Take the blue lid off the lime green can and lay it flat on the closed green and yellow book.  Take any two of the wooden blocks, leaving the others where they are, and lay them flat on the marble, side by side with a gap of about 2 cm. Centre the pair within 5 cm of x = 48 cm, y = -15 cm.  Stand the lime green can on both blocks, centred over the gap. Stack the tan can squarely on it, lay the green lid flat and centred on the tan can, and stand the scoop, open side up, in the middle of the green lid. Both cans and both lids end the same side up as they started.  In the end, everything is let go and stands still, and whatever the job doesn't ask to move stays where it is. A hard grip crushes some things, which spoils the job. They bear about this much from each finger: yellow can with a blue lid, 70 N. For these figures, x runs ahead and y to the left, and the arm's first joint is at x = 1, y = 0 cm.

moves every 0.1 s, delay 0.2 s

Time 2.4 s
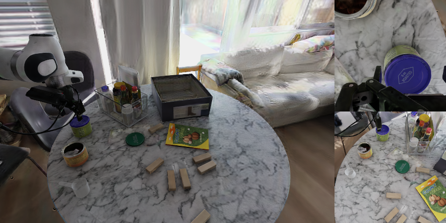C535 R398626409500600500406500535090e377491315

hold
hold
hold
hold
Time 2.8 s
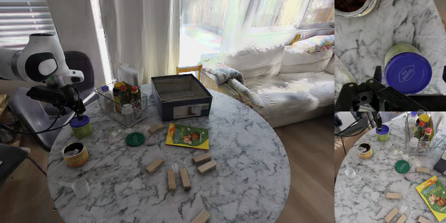C535 R399626409500600500407500536090e377491315

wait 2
R498507501497499499500
R496514502495499498500
R496522502495500498500
R497528501496500499500
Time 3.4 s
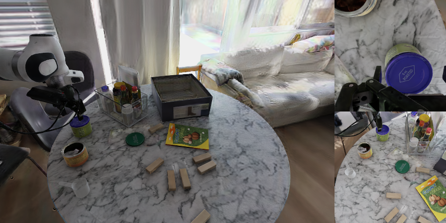C535 R399627409501600499406501535090e377492316

R499526501
R502522502
R503516506
R504511509
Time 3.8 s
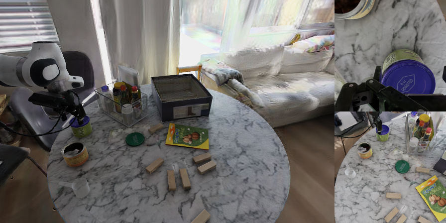C535 R398635408502600495406504535090e378495321

R504506512
R505503514
R504502512
R503502511
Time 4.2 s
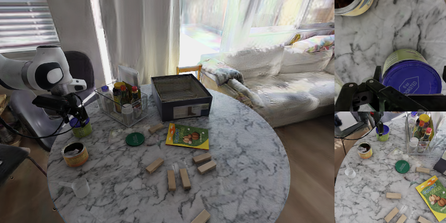C535 R399637411502600495406504535090e379497324

R503502510
R503501510
R502501507
R503501507
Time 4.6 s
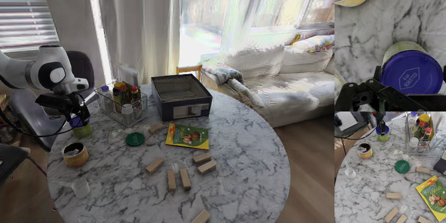C535 R400638414502600496406504535090e379499325

R503501507
R502501505
R501500502
hold
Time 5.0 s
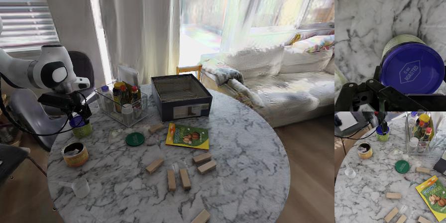C535 R401638416502600497407503535090e380500326

R500500498
R500500497
R499500497
R500500498
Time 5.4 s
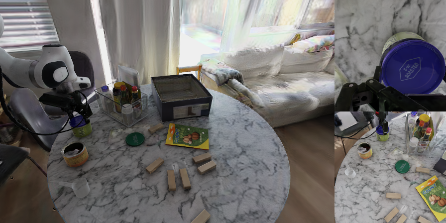C535 R401638417502600497407503536090e380500326

hold
hold
hold
hold
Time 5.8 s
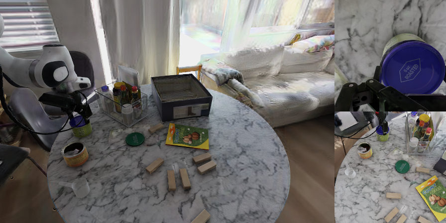C535 R401638416502600496407504535090e380500327

hold
R500500500500500500482
R500500500500500500482
R499500500500500500484
